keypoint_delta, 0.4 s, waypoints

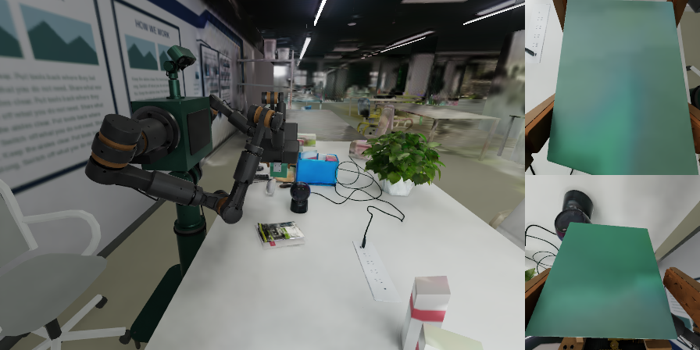R 62 305 945, 7 71 70, -99 -2 12, 72. L 70 294 1007, -5 82 -57, -100 0 9, 67. Camera 567, 0 34 94, 100 0 0

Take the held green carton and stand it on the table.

R502514514495500501504500500 L500500500507500499493500501
